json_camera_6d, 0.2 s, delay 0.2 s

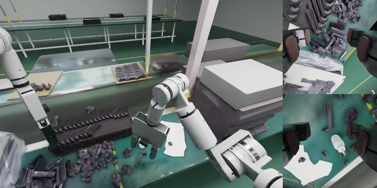R 9 313 750, -13 70 71, -85 -44 29, 101. L -437 207 643, 0 85 53, 73 37 -58, 102. Base. Camera 789, 1 -79 -61
{"right": {"position": [0.009, 0.313, 0.750], "rotation": [-0.513, 0.562, -0.648, -0.849, -0.444, 0.287], "gripper": 0.101}, "left": {"position": [-0.437, 0.207, 0.643], "rotation": [0.688, -0.385, 0.615, 0.726, 0.369, -0.581], "gripper": 0.102}, "base": [0.000, 0.000, 0.000]}

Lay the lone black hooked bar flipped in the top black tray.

{"right": {"position": [0.005, 0.317, 0.751], "rotation": [-0.481, 0.571, -0.665, -0.867, -0.424, 0.263], "gripper": 0.101}, "left": {"position": [-0.437, 0.207, 0.643], "rotation": [0.688, -0.385, 0.615, 0.726, 0.369, -0.581], "gripper": 0.102}, "base": [0.000, 0.000, 0.000]}
